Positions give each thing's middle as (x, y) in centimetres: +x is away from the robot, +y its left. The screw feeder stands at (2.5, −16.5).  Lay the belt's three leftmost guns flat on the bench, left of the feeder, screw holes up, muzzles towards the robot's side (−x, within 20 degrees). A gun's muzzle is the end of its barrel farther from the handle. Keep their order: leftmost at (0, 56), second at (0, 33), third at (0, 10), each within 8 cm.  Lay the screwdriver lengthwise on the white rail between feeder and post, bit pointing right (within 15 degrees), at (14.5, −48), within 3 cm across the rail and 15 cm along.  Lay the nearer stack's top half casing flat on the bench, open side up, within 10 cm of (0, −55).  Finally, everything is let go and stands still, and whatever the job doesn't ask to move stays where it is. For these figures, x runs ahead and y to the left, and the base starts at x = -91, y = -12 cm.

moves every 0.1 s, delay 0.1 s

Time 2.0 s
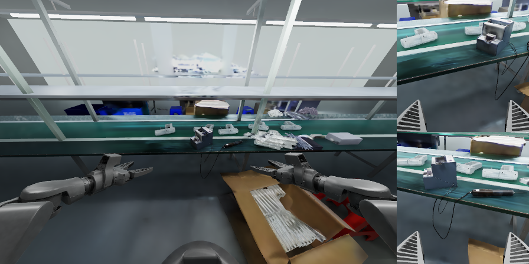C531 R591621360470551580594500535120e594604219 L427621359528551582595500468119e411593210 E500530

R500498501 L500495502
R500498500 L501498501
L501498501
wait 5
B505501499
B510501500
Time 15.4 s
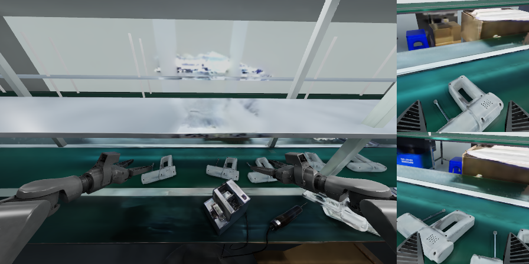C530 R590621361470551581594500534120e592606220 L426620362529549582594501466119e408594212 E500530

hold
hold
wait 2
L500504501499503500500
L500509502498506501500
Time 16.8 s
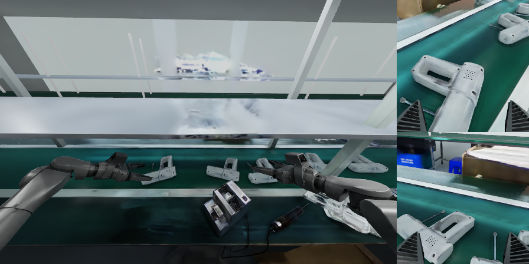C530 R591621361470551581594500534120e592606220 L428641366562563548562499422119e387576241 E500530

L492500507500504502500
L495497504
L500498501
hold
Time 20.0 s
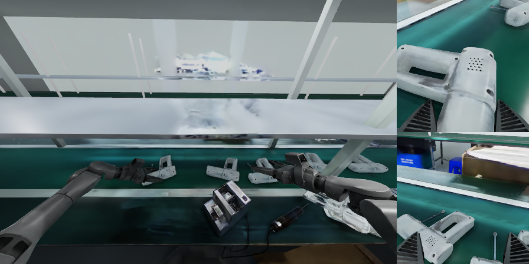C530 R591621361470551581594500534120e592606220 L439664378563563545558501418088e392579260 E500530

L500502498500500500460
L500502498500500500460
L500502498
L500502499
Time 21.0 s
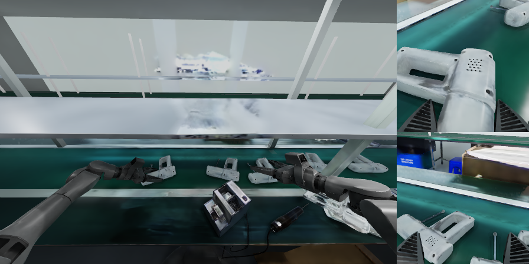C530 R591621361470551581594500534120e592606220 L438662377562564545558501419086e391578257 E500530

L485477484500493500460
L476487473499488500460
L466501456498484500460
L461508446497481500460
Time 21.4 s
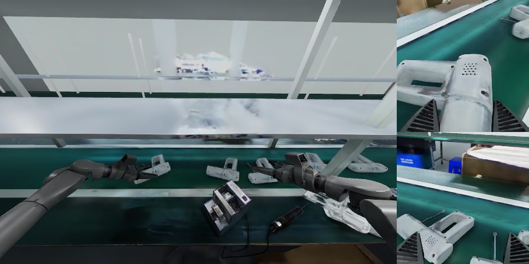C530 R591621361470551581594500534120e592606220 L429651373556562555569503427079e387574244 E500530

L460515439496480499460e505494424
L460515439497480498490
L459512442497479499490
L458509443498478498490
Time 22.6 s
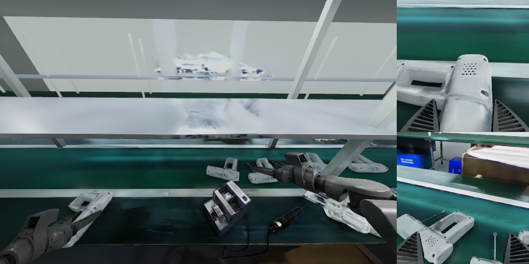C530 R591621361470551581594500535120e592606220 L373655316494564577600501507079e414570179 E500530

L490518490501495500490e511510499
L494516497e507511502
L498511501
L500500500 B500500500
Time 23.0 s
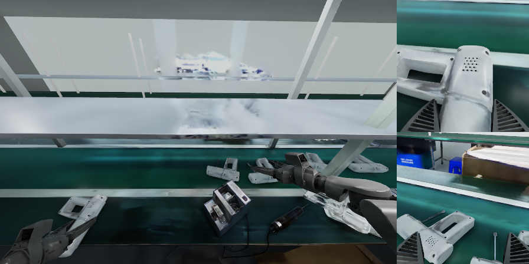C530 R591621361470551581594500534120e592606220 L370661312489563577599501513078e418572178 E500530

L500500500
L500501501
L500497502
L500496502
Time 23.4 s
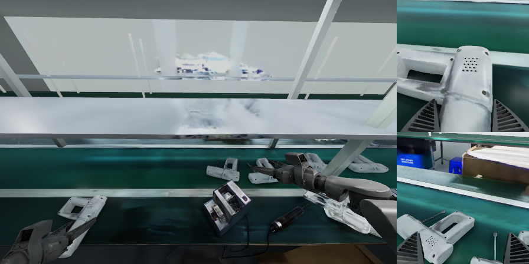C530 R591621361470551581594500534120e592606220 L370661311489564576599501513078e418572178 E500530

L500497502
L500498502
L500498502
L500498501
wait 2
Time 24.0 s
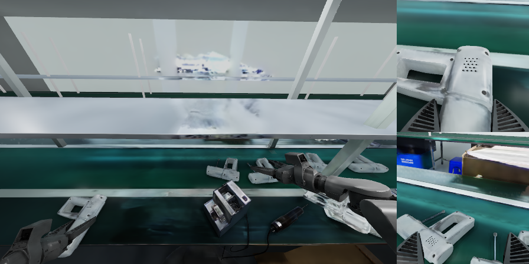C530 R591621361470551581594500534120e592606220 L370660311489563577599501514078e418572178 E500530

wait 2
L500501501499501502490
L500502501497501503490
L501504500496500503490
L501503500497500502490
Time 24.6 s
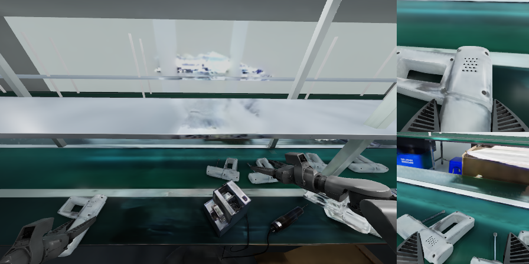C530 R591621361470551581594500534120e592606220 L369660312488565575599503513078e417572178 E500530

L502503500497500502490
L501503501496500503490
L501503501496500503490
L500501501498500502490
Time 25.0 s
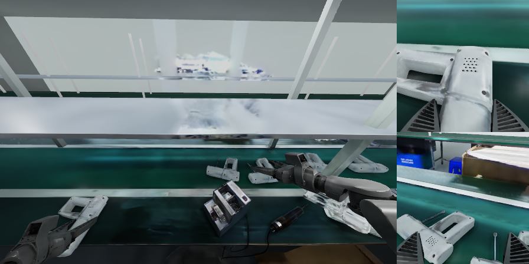C530 R591621361470551581594500534120e592606220 L370661312486568572599507513078e416572179 E500530

L500501502498501502490
L500502502497501502490
L501501502
hold
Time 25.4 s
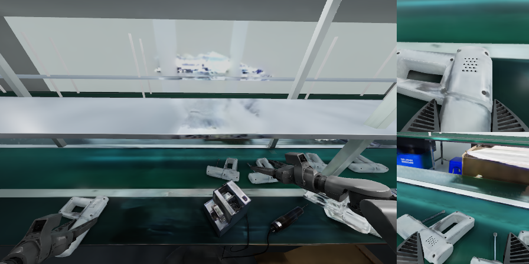C530 R591621361470551581594500534120e592606220 L370662312485570570599509513078e415571179 E500530

hold
hold
hold
R495504505499503500460 L499500501500500501540
R489508509499505500460 L499500501500500500540
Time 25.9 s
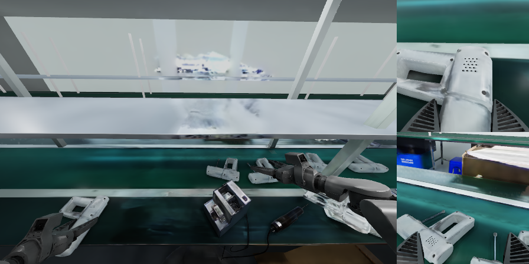C530 R590621361471551581594500534110e591606220 L370662312484570570599510512080e415572180 E500530

R478516517497510501460 L500500500500500500537
R472522523496514501472 L500501499500500500512
R464524530496518500480 L501497497
R461527534495521500500 L501492494
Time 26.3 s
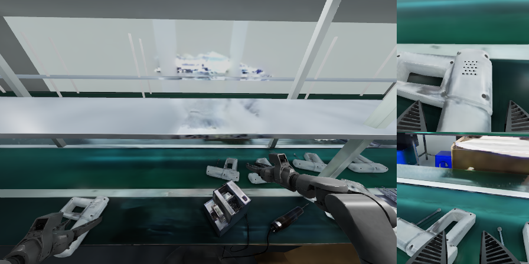C530 R581630368484555582598501518047e578611227 L370661313484570570599510512118e415571179 E500530

R457527536495521501500 L502482488
R456528537495521502500 L503477483
R459526533495519502500 L496468474
R462522530496517502500 L488462467
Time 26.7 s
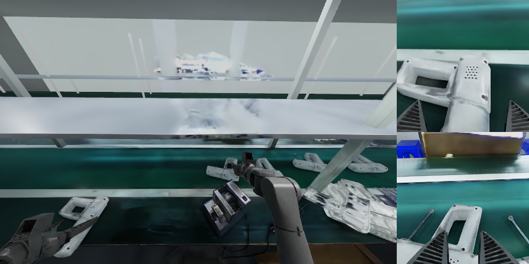C530 R565644381509562578599500488045e548612240 L369652308484569570599510513118e417566175 E500530

R471515522498512502500e464484520 L478462462
R476509516499507502500e483491515 L472464460
R491503509500503500500 L472468464
R494499505 L474472468
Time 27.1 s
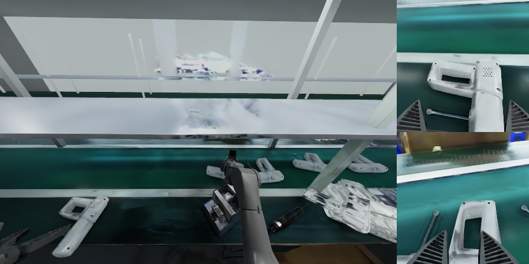C530 R556650388520565573596501473045e533606247 L360636294484569570599510512118e421554168 E500530

R498498502 L481480477
R498499501 L487487484
R498499501e509504503 L494493493
R498499501e509504503 L498498497
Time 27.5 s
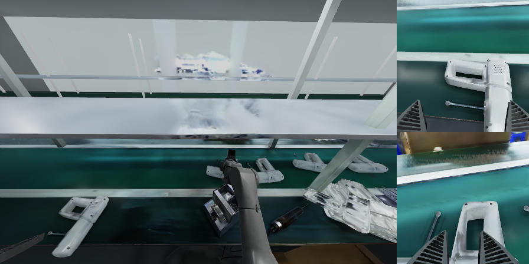C530 R555650388520565574596501473045e533606247 L353628286484570570599510512118e422548166 E500530

R503499501
hold
hold
hold
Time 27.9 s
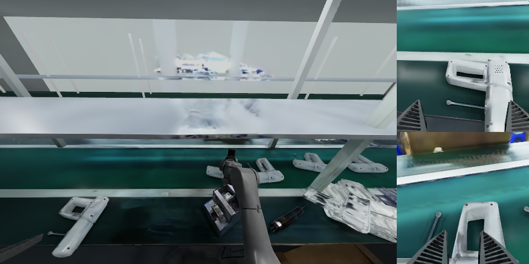C530 R555650389520564574596501473045e535607248 L353628286484570570599510512118e422547166 E500530

hold
hold
R501505505
R502510510
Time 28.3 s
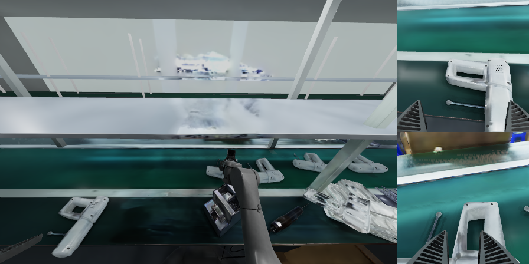C530 R555650389520564574596501473045e536607248 L353628286484570570599510512118e422547166 E500530

R505520517
R508527523499500500500e519505520
R508526523e520505520
R514520521
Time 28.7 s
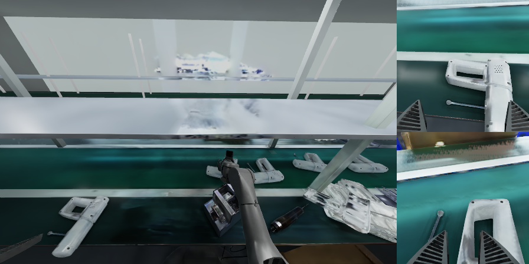C530 R555658396519565574597502474045e539608252 L353628286484570570599510512118e422547166 E500530

R510515516
R506512512
R505508508
R505507506e510502506
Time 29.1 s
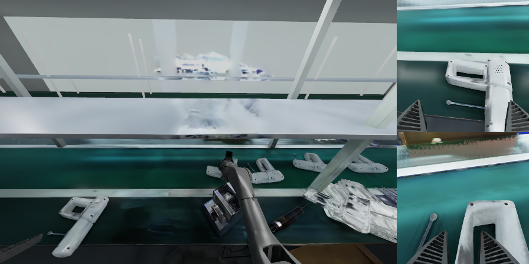C530 R557664401520565573596501474045e543608257 L353628286484570570599510512118e422547166 E500530

R504504504e509502504
R504501502
hold
hold
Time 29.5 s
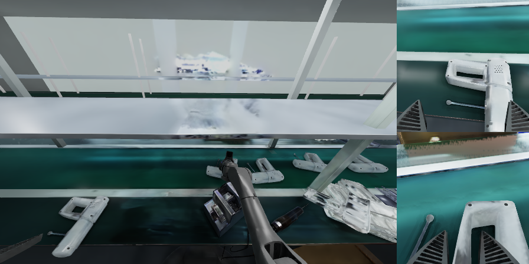C530 R558666403520565573596501473045e545609259 L353628286484570570599510512118e422547166 E500530

hold
R500500500500500500460
R500500500500500500460
R501500499500500500472
R501500499500500500473
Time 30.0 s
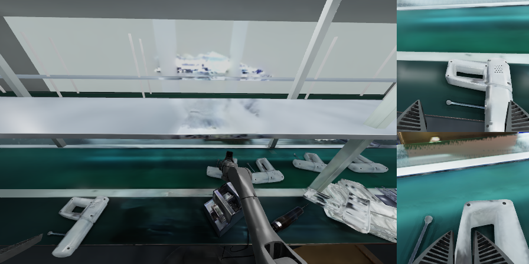C530 R558666403520565573596501473028e545609259 L353628286484570570599510512118e422547166 E500530

R500500499500500500473
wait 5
R500495500
R500490500
R497480499500498500490
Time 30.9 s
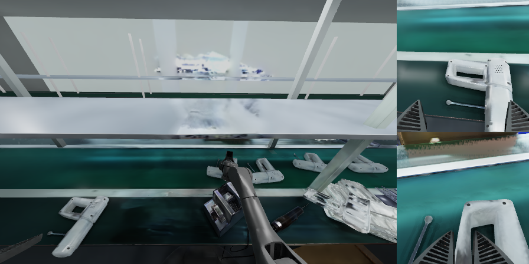C530 R558664402520565573596501473027e545609259 L353628286484570570599510512118e422547166 E500530

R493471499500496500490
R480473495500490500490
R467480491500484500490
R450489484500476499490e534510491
